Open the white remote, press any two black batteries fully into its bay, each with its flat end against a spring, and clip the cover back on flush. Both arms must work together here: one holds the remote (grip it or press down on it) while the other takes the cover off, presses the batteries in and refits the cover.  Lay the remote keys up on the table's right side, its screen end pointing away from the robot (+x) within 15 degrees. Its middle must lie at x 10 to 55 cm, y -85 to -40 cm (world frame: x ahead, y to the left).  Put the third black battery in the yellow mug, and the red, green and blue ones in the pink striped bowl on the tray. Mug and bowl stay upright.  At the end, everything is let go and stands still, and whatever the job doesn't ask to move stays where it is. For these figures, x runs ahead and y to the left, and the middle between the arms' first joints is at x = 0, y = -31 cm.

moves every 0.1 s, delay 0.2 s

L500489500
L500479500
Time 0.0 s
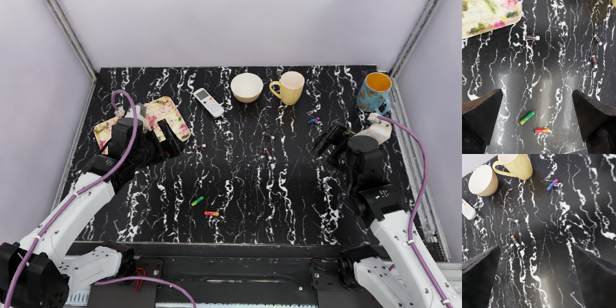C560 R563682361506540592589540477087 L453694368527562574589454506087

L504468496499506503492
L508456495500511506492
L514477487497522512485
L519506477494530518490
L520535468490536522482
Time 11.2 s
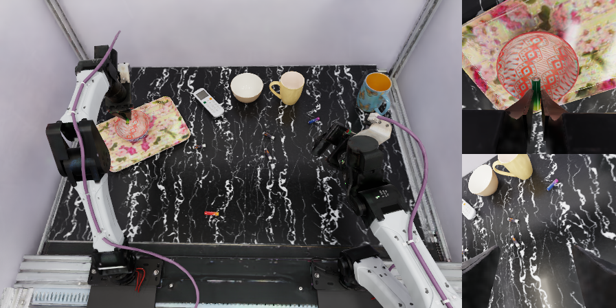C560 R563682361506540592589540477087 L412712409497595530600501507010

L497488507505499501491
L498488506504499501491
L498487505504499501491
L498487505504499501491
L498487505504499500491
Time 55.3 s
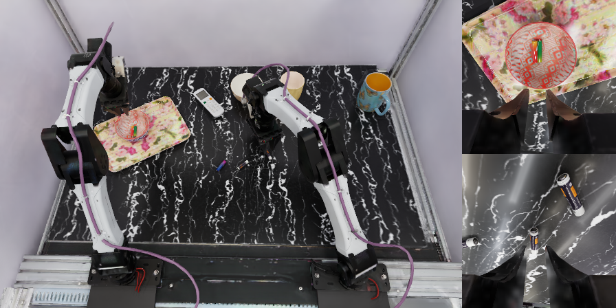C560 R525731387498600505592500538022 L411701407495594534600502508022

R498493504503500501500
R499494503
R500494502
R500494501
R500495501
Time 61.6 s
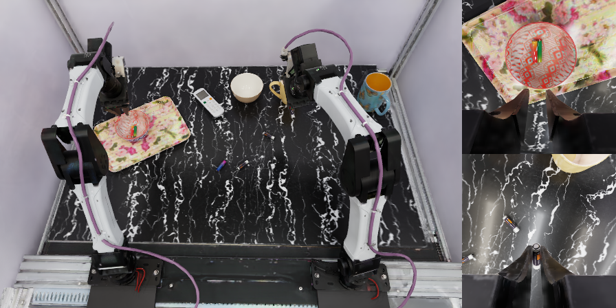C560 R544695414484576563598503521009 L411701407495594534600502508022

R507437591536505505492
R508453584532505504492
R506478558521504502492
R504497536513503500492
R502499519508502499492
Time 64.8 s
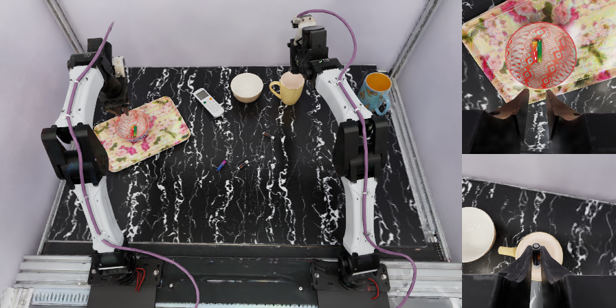C560 R548690445486550585599500516009 L411701407495594534600502508022

R502540505492500498492
R502550506491501498492
R502560507489501498492
R502560508489501498492
R503554508490501498492
R503544508491501498492
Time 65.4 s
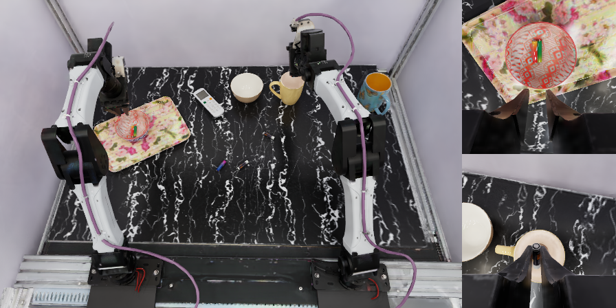C560 R548699446487555583599500516009 L411701407495594534600502508022

R503536507493501498492
R502534507493501498492
R503538505493501498492
R503541505492501498492
R503544504491501498492
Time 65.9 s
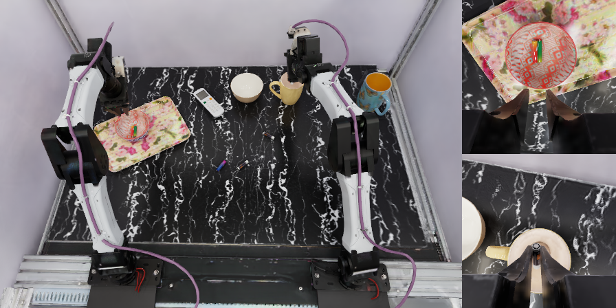C560 R548705448487558580599500516009 L411701407495594534600502508022

R503538504492501498492
R503532503494501499492
R503526501495501499492
R503523501495501499492
R503523501496501499492
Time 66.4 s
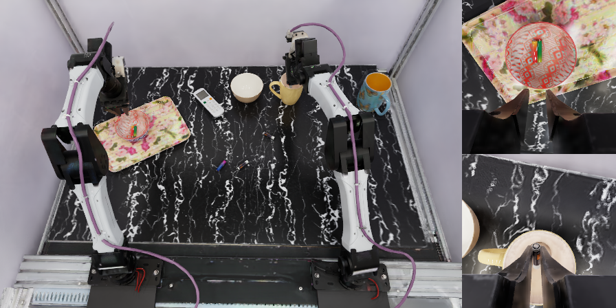C560 R548711448487561578599500516009 L411701407495594534600502508022

R503523501496501499492
R503522501496501499514
R503518501497500499508
R502510501498500499506
R501502500
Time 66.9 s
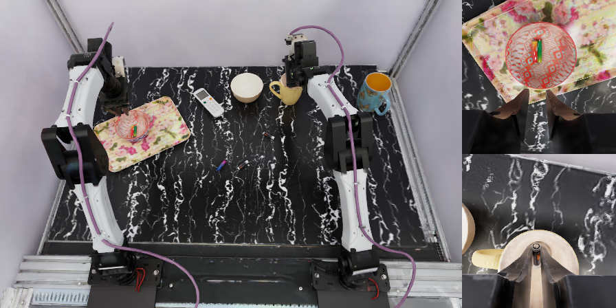C560 R548716448488564576599500515019 L411701407495594534600502508022

R500502499
R501503498
R501502498
R500502498
R500502498
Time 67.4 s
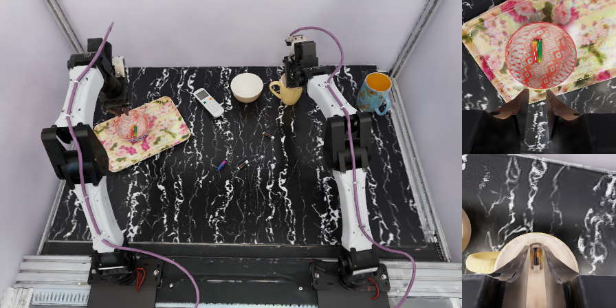C560 R549716449488564576599500515016 L411701407495594534600502508022

R500502498
R501502498
R500502498
R500502498
R500502498
R500502498
R500502498
R500502498
R500502498
R500502499
R500502499
R501493497501500500500 L500489500501500500500
R501483496503500501500 L500478500503500500500
R501473494504500501500 L510463496506503501500
R501461493507500501500 L520454493509506501500
R502444492508500502500 L543472482506512501500
R502427489509500502500 L562486475505517500500
R502418491510500502500 L573507470502521500500
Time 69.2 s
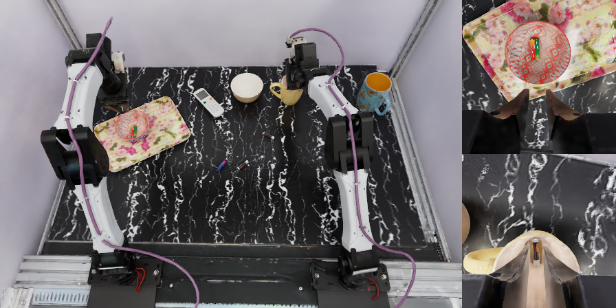C560 R549715445488566574599500515016 L418693404497593538600502502022

R502418490509500502500 L575520474501522500500
R501433496509500502500 L572525481502521500500
R500447501509500502500 L571525483504520500500
R500458504509500502500 L572522483505520499500
R499462505509500502500 L573519483506520498500
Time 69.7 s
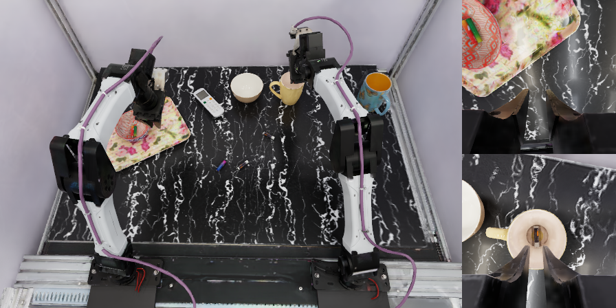C560 R550702440488566574599500515016 L447703390507595531596502473022

R499460506510500502500 L573518483505519498500
R499459507511500502500 L573520483504519498500
R499460507510500502500 L571524482503518498500
R499464507510500502500 L569532482501517498500
R499474507508500502500 L548545487499511499500
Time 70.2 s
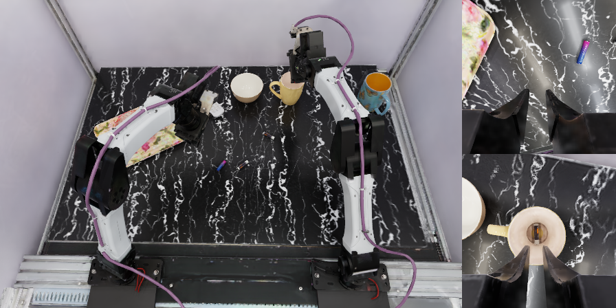C560 R550699440488565575599500515016 L474709380516594530585502448022

R499490505504500501500 L528551494499505499500
R499504504 L510546500
R499512502 L503537506501498498500
R499513501 L503522508503498497500
R499513501 L503513508503498497500
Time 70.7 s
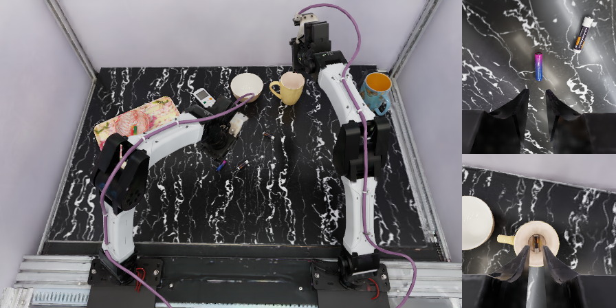C560 R550689442488557581599500515016 L486725374518595526578502438022

R499513501 L502508506502498498500
R499513501 L501506505
R499512501 L500506503
R499512501 L499507502
R499508500 L498507501
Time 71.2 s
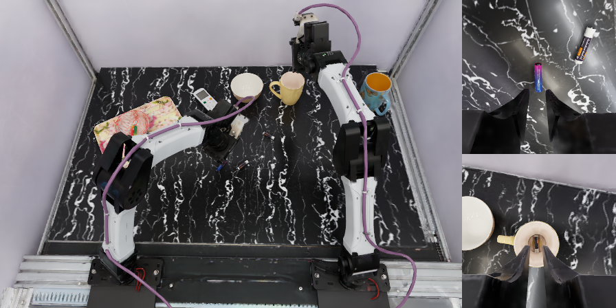C560 R550691442488558580599500515016 L487726376520594528579502438022

R500503500 L497505500
L497502500
R500498499 L498500501
R500498499
R500498499
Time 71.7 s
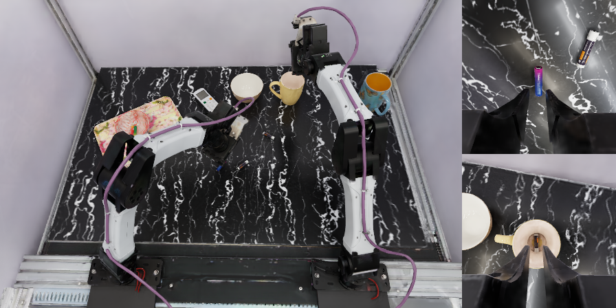C560 R550693442488559580599500515016 L486728376520594528579501439022

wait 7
L501501498
L502503497
L501503497
L501503497
L502506496
L502508497
L502511497
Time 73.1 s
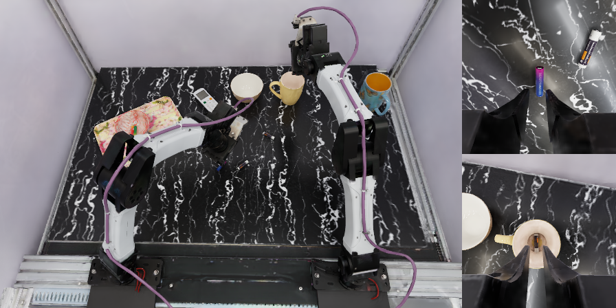C560 R550693442488559580599500515016 L486728376520594528579501439022

L502512497
L503514498
L503515498
L503515498
L502514498
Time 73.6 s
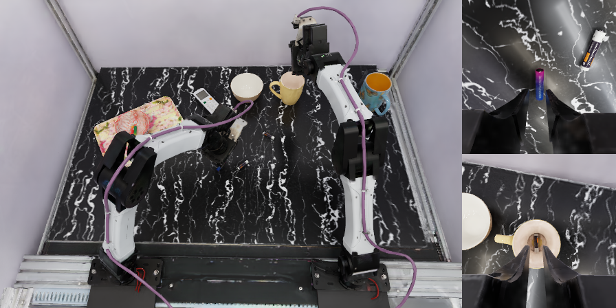C560 R550693442488559580599500515016 L486732375520594528579501439022

L503510498
L503507498
L503505498
L503505498
L503505498
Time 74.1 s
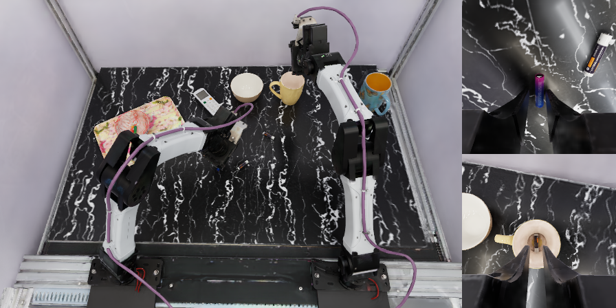C560 R550693442488559580599500515016 L486734375520594528579501439022

L503505498
L503505498500500499478
L503505498500500500478
L502505497500500500486
L502505497499500500491
L501505497499500500491
L500505498499500500492
